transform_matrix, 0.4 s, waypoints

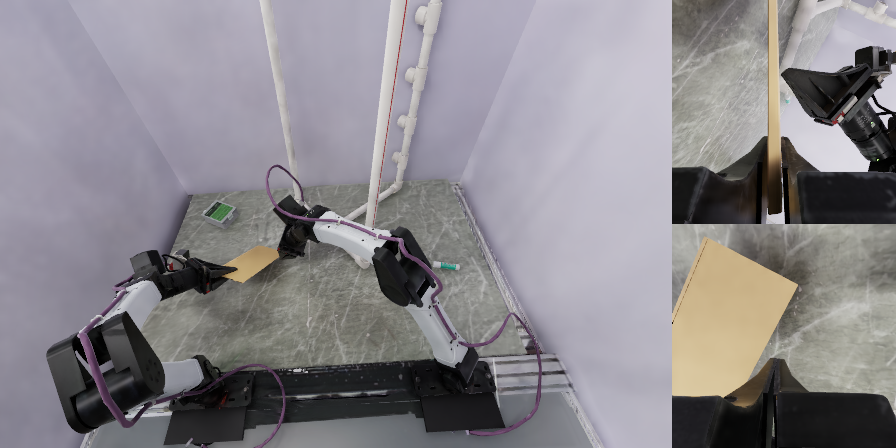R 350 139 96, 32 44 -83, -15 -85 -51, 0. L 278 273 137, 62 -63 -48, 50 -16 85, 8. Camera -116 -27 809, 63 -1 -78, -5 -100 -3
right matrix: 0.935 -0.145 0.325 0.350 -0.286 -0.849 0.445 0.139 0.211 -0.509 -0.835 0.096; gripper: 0.000
left matrix: 0.609 0.500 0.616 0.278 0.764 -0.160 -0.625 0.273 -0.214 0.851 -0.479 0.137; gripper: 0.008

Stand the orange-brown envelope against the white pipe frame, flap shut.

right matrix: 0.915 -0.109 0.389 0.343 -0.306 -0.816 0.491 0.134 0.264 -0.568 -0.779 0.146
left matrix: 0.614 0.505 0.606 0.274 0.753 -0.146 -0.642 0.269 -0.236 0.850 -0.470 0.137; gripper: 0.000
